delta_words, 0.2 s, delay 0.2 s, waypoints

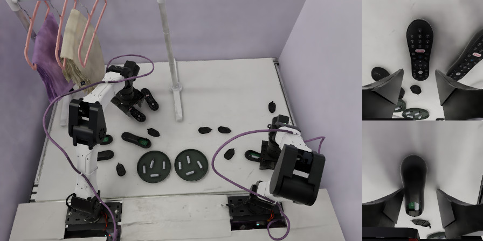R 335 951 357, 21 97 -8, -25 -2 -97, 65. L -228 916 593, -16 98 13, 64 0 77, 65. Camera 967, -1 86 50, 100 1 0

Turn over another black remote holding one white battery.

R right 1 up 43 away 5 tipaway 1 open 1 L right 1 down 28 away 1 tipaway 0 open 1
